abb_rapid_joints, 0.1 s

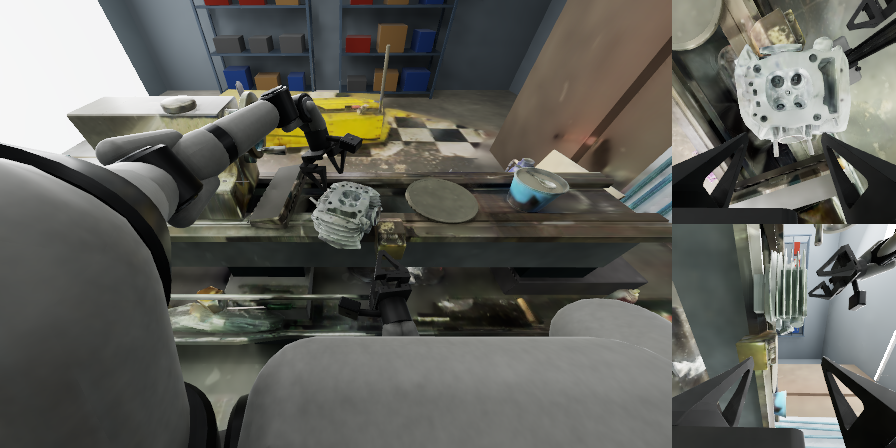R joints 33 47 -52 -141 -103 47 5, 359 -41 73, 99 12 -1, 1 0 100, 86. L joints -59 25 -41 -72 -10 -1 -93, 588 73 158, -16 -29 -94, -88 48 0, 89. Torso joints 704. Base. Camera 64 59 518, 70 0 -72, 0 -100 0
T_ROB_R: MoveAbsJ [33.4,46.6,-52.2,-140.5,-102.6,47.2,5.2], vmax, fine, tool0;
T_ROB_R: g_MoveTo 85.8;
T_ROB_L: MoveAbsJ [-58.6,25.2,-41.2,-72.1,-10.1,-0.6,-93.2], vmax, fine, tool0;
T_ROB_L: g_MoveTo 89.2;
Set_torso [703.7];
Set_base [0.0,0.0,0.0];

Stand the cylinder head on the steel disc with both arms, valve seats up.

T_ROB_R: g_MoveTo 86.5;
T_ROB_L: g_MoveTo 90.0;
Set_base [3.1,9.4,0.0];
